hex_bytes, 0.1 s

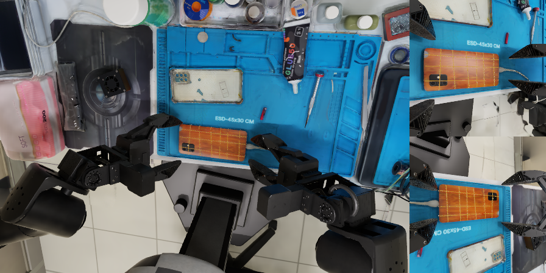R -24 692 -263, -64 77 4, 6 -1 100, 46. L -190 704 -256, 58 82 -3, -6 0 -100, 92. Camera 733, -18 93 -32, 98 19 0

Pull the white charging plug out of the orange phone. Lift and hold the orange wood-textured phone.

7C980283E800800800ACF7D77FE83A800800800000
